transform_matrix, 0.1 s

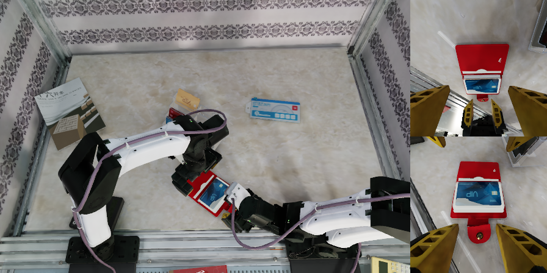R 113 -65 23, 45 55 -70, 78 -63 0, 60. L 189 30 73, -9 -6 -99, 74 -67 -2, 92. Camera -159 -12 942, 49 2 -87, -1 -100 -4
right matrix: 0.442 0.778 0.447 0.113 0.548 -0.629 0.552 -0.065 0.710 0.001 -0.704 0.023; gripper: 0.060
left matrix: 0.668 0.739 -0.089 0.189 0.737 -0.673 -0.064 0.030 -0.107 -0.023 -0.994 0.073; gripper: 0.092

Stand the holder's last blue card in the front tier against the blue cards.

right matrix: 0.437 0.777 0.453 0.116 0.539 -0.630 0.559 -0.062 0.720 0.000 -0.694 0.023
left matrix: 0.637 0.762 -0.113 0.188 0.752 -0.647 -0.123 0.020 -0.167 -0.007 -0.986 0.059; gripper: 0.093
